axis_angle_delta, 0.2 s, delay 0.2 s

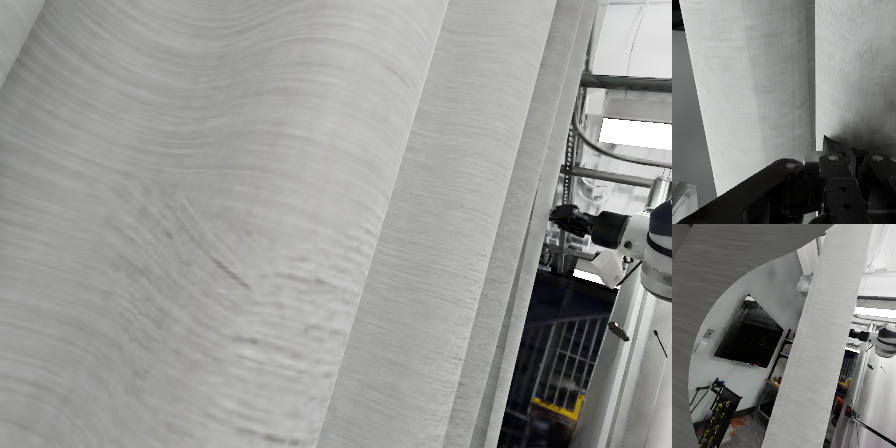R 521 -494 880, 99 -6 10, 6 100 -4, 7. Camera 231 461 470, 65 -73 20, -74 -54 41

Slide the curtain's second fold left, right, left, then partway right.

position: 2.5 2.1 -4.1; rotation: 0.13 0.83 0.55 7.0; gripper: 0.0
